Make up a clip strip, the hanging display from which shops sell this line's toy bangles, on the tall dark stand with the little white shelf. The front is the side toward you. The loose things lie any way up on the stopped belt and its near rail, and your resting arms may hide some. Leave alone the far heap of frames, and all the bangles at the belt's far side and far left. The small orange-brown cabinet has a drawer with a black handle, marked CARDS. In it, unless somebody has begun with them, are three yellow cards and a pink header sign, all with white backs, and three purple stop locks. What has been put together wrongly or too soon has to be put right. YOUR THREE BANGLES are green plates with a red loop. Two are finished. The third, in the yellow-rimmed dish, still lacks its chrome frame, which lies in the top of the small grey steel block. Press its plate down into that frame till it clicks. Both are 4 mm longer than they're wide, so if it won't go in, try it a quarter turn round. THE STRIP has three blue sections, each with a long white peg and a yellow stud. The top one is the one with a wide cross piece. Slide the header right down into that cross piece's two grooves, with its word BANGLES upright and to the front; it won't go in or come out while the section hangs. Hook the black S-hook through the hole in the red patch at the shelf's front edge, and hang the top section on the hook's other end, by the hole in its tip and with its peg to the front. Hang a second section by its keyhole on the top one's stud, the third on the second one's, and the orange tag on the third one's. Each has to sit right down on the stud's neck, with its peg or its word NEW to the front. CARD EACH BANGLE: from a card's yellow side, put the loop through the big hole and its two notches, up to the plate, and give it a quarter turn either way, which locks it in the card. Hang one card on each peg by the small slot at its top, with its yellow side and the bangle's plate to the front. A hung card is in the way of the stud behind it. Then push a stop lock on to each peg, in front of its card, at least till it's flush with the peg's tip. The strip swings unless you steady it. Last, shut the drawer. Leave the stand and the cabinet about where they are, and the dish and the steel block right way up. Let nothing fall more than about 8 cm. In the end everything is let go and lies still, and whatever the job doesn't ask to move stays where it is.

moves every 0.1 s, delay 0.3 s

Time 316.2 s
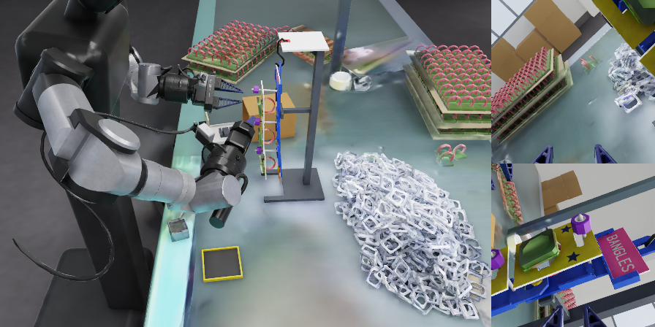C539 R501654485529494596532406485015e435614392 L495672544599512497489564424029e388669598

R478508476502507508500 L483520524492494506500
R478508475502507508500 L481520524492494506500e471489502
R478507474502507509500 L480520523492493506500e469489499
R479508475501507509500 L480521522492493506500
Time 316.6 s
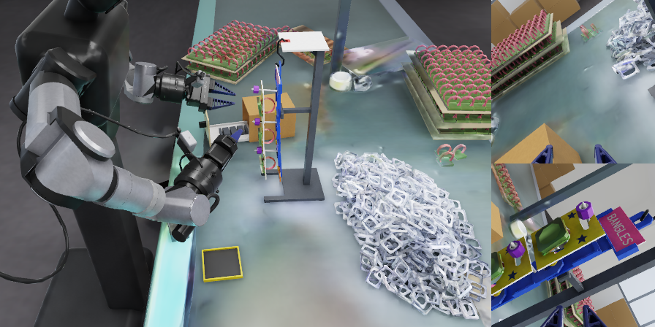C539 R493658474540495591541412477015e426610387 L489681554598521503491553416029e378664600

R488504486500504505500 L479520519491494506500
R496501496 L477521518491494507500
L479519516492494506500e468489487
L478519514492493506500e464490480
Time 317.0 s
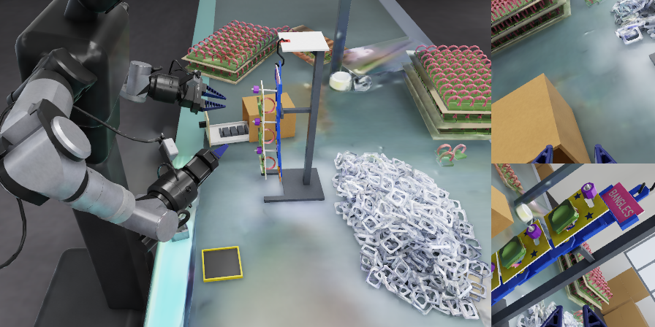C539 R485661465548499588549417472015e419606384 L480689563595530509496542409029e367659600

L475522516490491507500
L480518511492494506500
L480518509492494506500e474490479
L476521509490492507500e469489472
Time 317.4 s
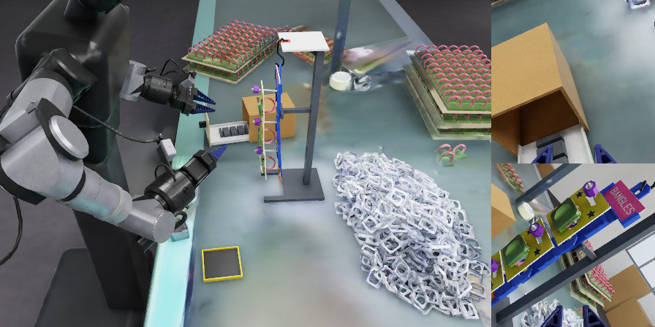C539 R485661465548499588549417472015e418605384 L470698569591540514502528404029e356654596

L480516509492493506500
L485516511493494506500
L485519515492494506500e487492487
L486519516493494505500e485493482
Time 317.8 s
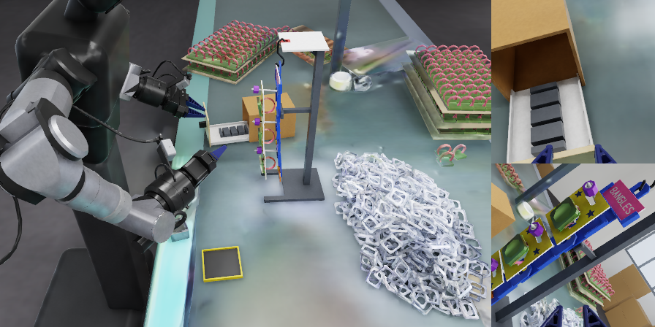C539 R485661465548499588549417472015e418605384 L461706572585550516508517402029e347650590

L488515516494494504500
L492511512495496504500
L494509510497497503500e494498491
L496507509497498502500e492500484
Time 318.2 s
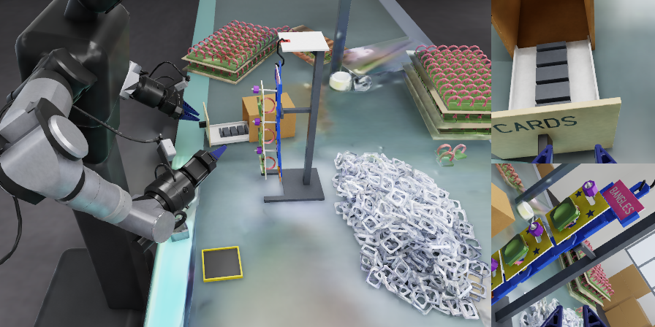C539 R485661465548499588549417472015e418605384 L456713577580558516516507401029e343647586

L496506509497497501500
L497504508499498501500
L497504504498498501500
L497504505e497501492
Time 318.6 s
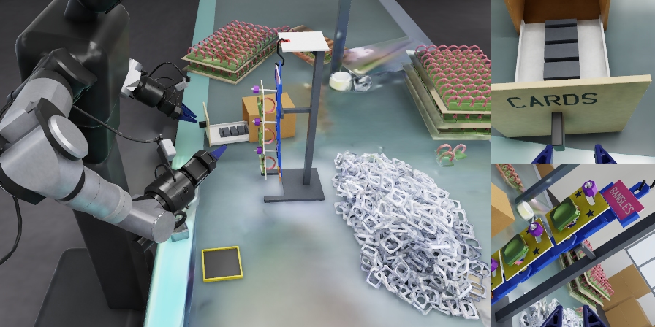C539 R485661465548499588548417472015e418605384 L454716581577562516518503402029e341646584

L497504505498499501500e497501490
L497504506498498502500
L499502504
hold
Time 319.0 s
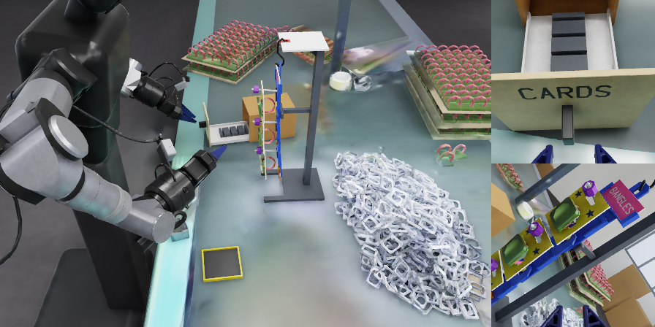C539 R485661465548499588548417472015e418605384 L452718582576563516520500402029e341646583

hold
hold
hold
L507505501
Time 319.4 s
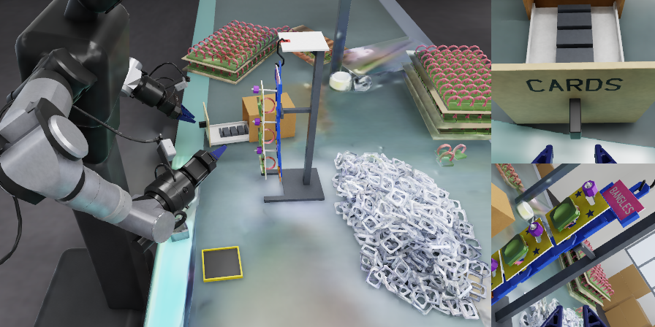C539 R485661465548499588548417472015e418605384 L452719583575564516521500402029e341647582

L511509501
L511509501
L508507501
L506506500
L505505500
L505505500
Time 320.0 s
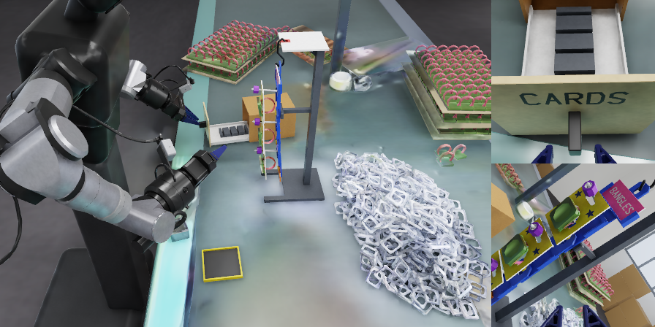C539 R485661465548499588548417472015e418605384 L456722583575564516521500402029e344650583

L503503500
L502503500
L503503500
L504504501
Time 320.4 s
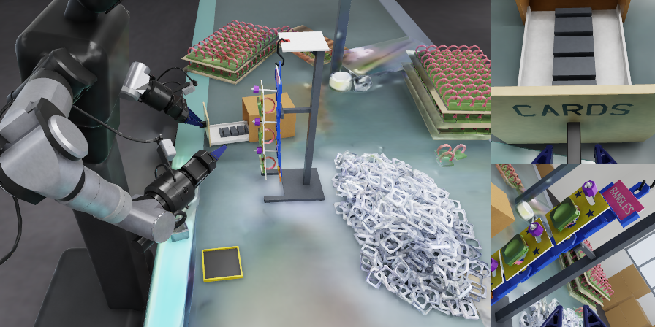C539 R485661465548499588548417472015e418605384 L458723584575564516521500402029e346653584

L504504501
L502502500500499500471
L500500500500499500471
L500500500500500500484
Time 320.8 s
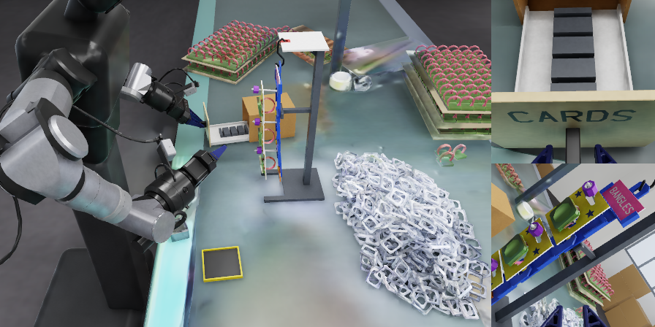C539 R485661465548499588548417472015e418605384 L459725584575564516521500402029e347654584

L500500500500500500492
L500500500500500500492
L500500500500500500492
hold
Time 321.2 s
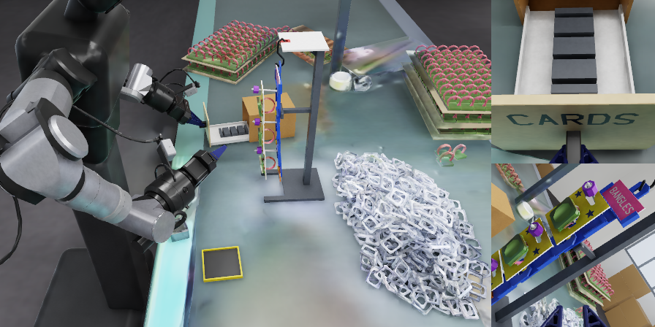C539 R485661465548499588548417472015e418605384 L460725584575564516521500402009e348655584

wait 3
L503500500
L507500501
L516500503
L523500505
L527500506
L527500506
L526500506
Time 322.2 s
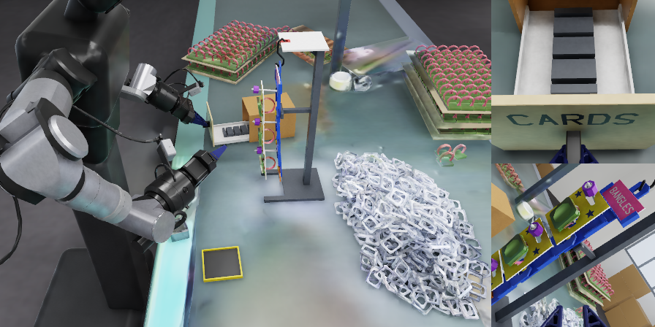C539 R485661465548499588548417472015e418605384 L465725585575564516521500402009e353658587

L526500506
L527500505
L527500505
L526500505e527505514
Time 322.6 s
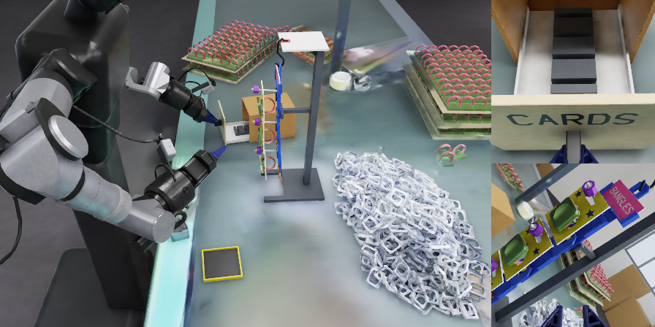C539 R485661465548499588548417472015e418605384 L476725587575564516521500402009e363663591

L523500505e525503514
L516500503
L513500503
L512500503
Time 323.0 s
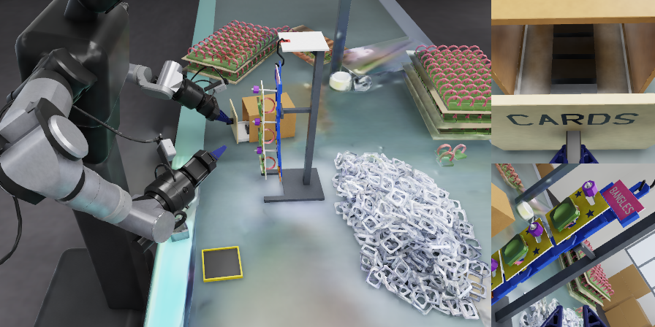C539 R485661465548499588548417472015e418605384 L487725590575564516521500402009e373666595

L511500502
L509500502
L506500501
L504500501
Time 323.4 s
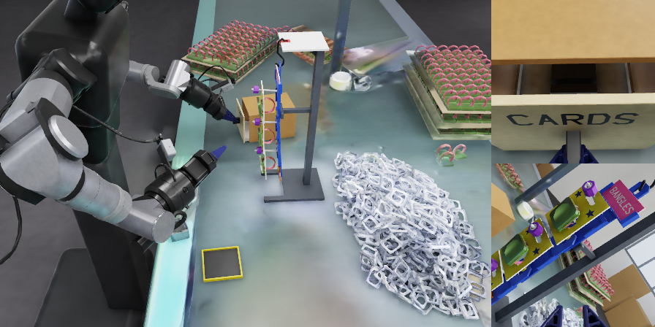C539 R485661465548499588548417472015e418605384 L492725591575564516521500402009e378667597

L504500501
L505500501
L505500501e506498506
L505500501e506498506
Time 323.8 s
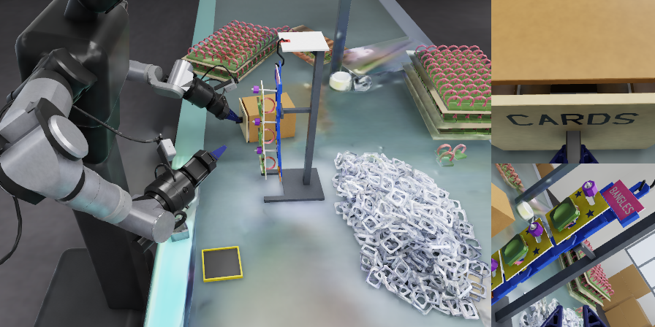C539 R485661465548499588548417472015e418605384 L494725591575564516521500402009e380667598

L505499501
L504499501
L502499500
hold
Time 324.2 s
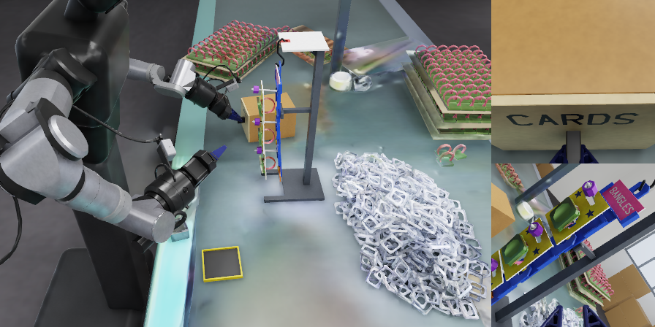C539 R485661465548499588548417472015e418605384 L496725591575564516521500402009e382667599

hold
L503498501
L504497501
L506497501
L507497501
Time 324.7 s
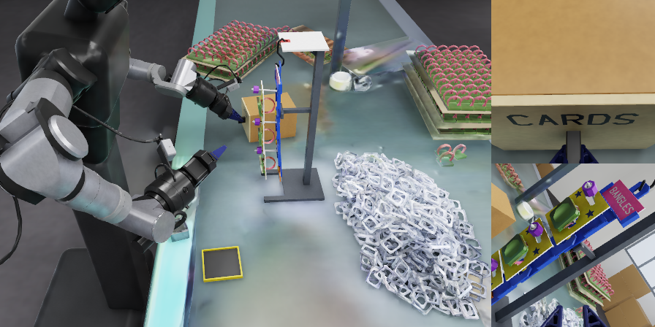C539 R485661465548499588548417472015e418605384 L496725591575565516521500402009e383667599

L507497502
L508497502
L508498502
L508498502
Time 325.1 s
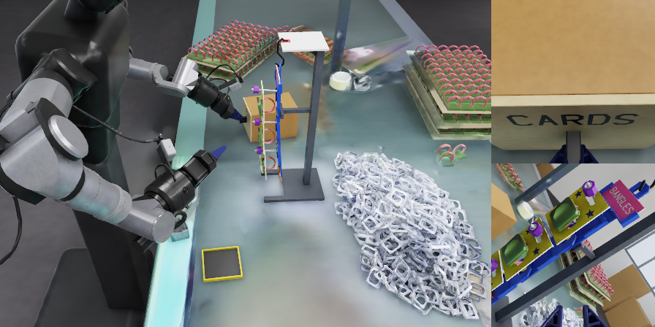C539 R485661465548499588548417472015e418605384 L498725592574565516521500402009e385667599

L507499502
L506500501
L504500501
hold
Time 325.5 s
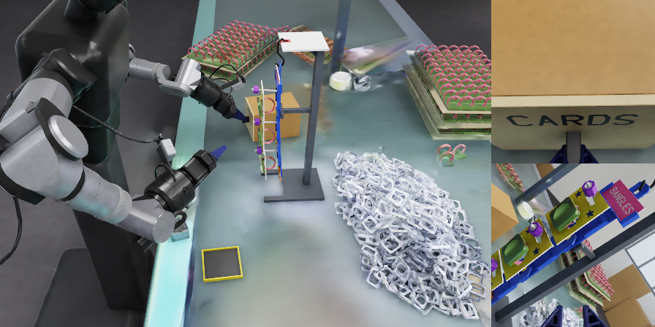C539 R485661465548499588548417472015e418605384 L500725592574565516521500402009e387667600

hold
hold
L501500500500500500514
L501500500500500500514
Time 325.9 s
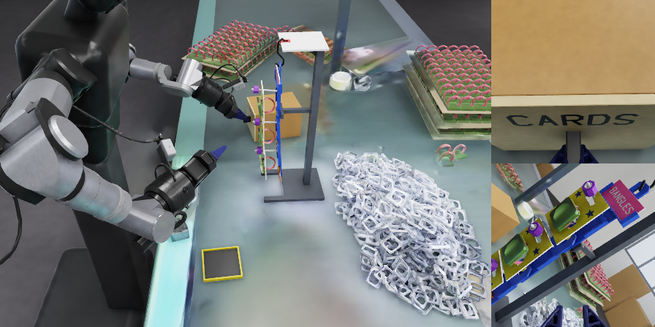C539 R485661465548499588548417472015e418605384 L501725593575564516521500402009e387667600

L500500500500500500511
hold
hold
hold
hold
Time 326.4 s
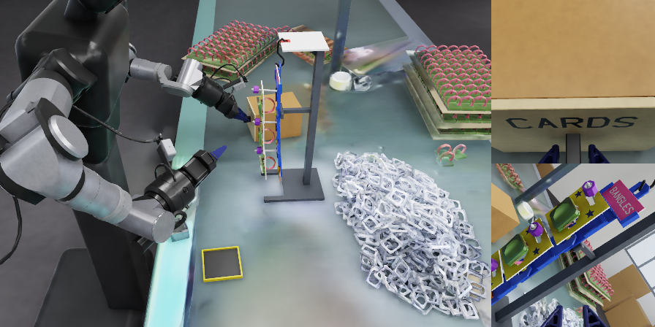C539 R485661465548499588548417472015e418605384 L501725593575564516521500402022e387667600

L490494498
L481488496
L478485496
L478485496
L478485496
L477485496
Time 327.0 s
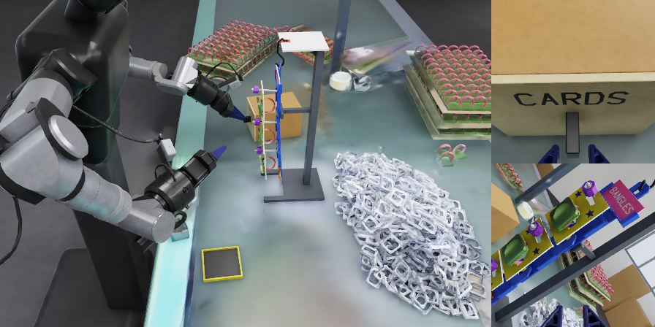C539 R485661465548499588548417472015e418605384 L495721591575564516521500402022e382666600

L487491498
L496497499
hold
hold
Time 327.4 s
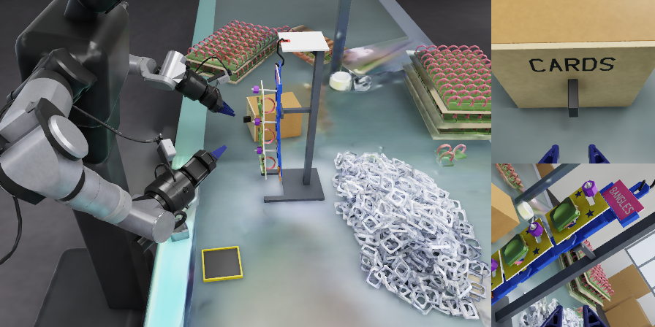C539 R485661465548499588548417472015e418605384 L487716589575564516521500402022e375663601

hold
hold
hold
hold
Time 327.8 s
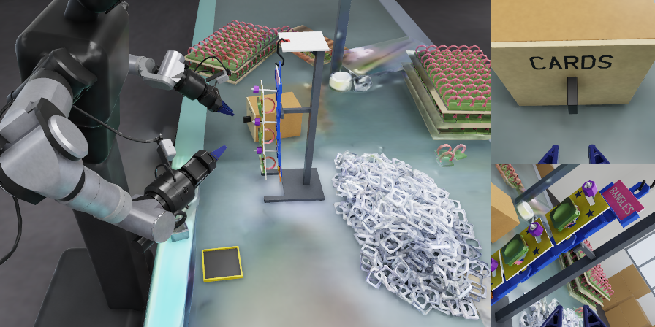C539 R485661465548499588548417472015e418605384 L487716589575564516521500402022e374663601

hold
hold
hold
hold
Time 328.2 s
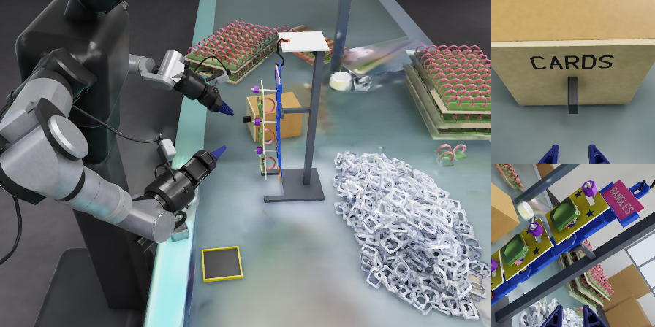C539 R485661465548499588548417472015e418605384 L487716589575564516521500402022e374663601

hold
hold
hold
hold
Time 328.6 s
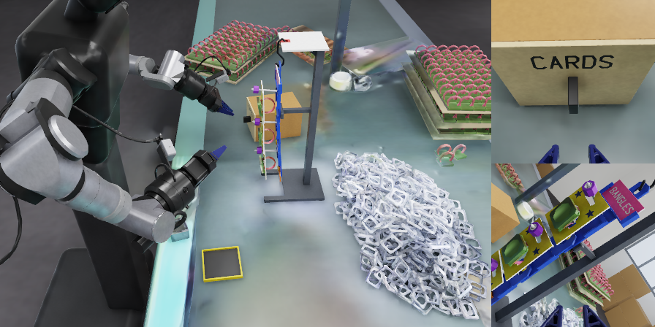C539 R485661465548499588548417472015e418605384 L487716589575564516521500402022e374663601

done
